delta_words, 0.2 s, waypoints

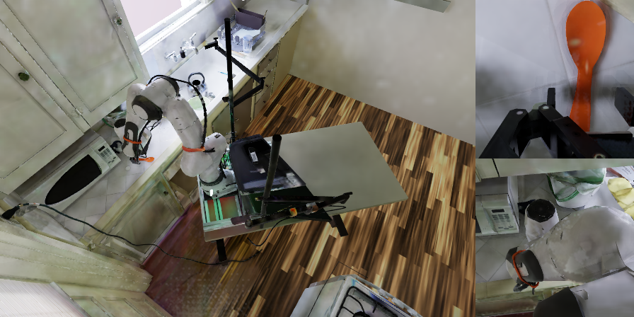R -624 1280 788, -5 100 -2, -6 -2 -100, 65. Camera 1294, 0 85 53, 100 0 0

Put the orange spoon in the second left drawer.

R left 1 down 2 away 2 tipaway 1 close 41
